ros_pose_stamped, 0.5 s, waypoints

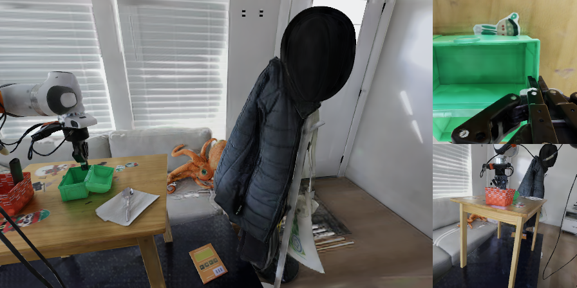R 698 109 57, -4 -1 -100, 93 36 -4, 3. Camera 0 -419 463, 92 2 -39, 3 -100 1
pose: {position: {x: 0.6978, y: 0.1093, z: 0.0571}, orientation: {x: -0.566, y: -0.824, z: 0.014, w: 0.014}}
gripper: {position: 0.0035}

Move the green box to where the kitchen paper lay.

pose: {position: {x: 0.6994, y: 0.1068, z: 0.0588}, orientation: {x: -0.578, y: -0.816, z: 0.004, w: 0.001}}
gripper: {position: 0.0000}
